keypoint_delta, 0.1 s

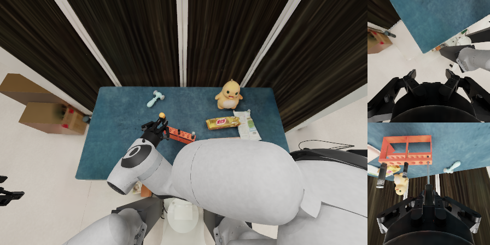R -100 619 266, 31 45 84, -94 -1 35, 21. L -552 508 -6, 3 100 -2, 86 -3 -50, 85. Camera 830, 0 92 39, 100 0 0

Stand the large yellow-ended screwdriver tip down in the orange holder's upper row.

R500509500481501507519502493 L500500500504500497496500502
